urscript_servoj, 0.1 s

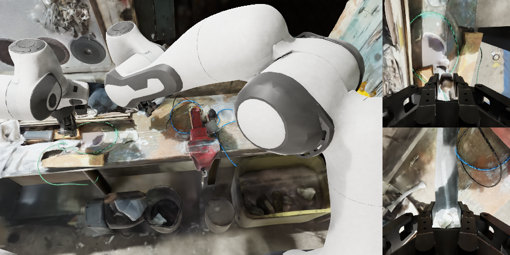R joints 27 38 16 -93 -13 128 50, 528 142 106, 1 -2 -100, -72 -69 0, 35. L joints -17 -1 23 -147 11 146 36, 443 366 128, -1 11 -99, -99 -10 0, 22. Camera -6 0 799, 54 -3 -84, -5 -100 0
servoj([0.4772, 0.6592, 0.2714, -1.6155, -0.2338, 2.2423, 0.8665]) # right
rq_move(151) # right
servoj([-0.2978, -0.0163, 0.4065, -2.5688, 0.1960, 2.5496, 0.6301]) # left
rq_move(188) # left

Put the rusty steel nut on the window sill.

servoj([0.5046, 0.7851, 0.2489, -1.5334, -0.2331, 2.2924, 0.9158]) # right
rq_move(254) # right
rq_move(254) # left
